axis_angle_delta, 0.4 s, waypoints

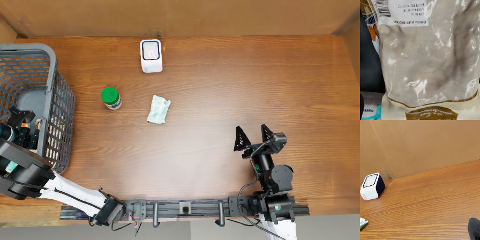R 245 -217 180, 99 16 -6, 13 -93 -34, 99. L 236 542 109, -1 -17 -98, -8 -98 18, 98. Camera 37 40 896, 32 -3 -95, -3 -100 2

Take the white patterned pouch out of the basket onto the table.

right position: 0.0 0.0 0.0; rotation: -0.03 -1.00 -0.06 0.1
left position: -0.2 -0.7 -3.4; rotation: -0.81 0.55 -0.19 1.3; gripper: 9.9
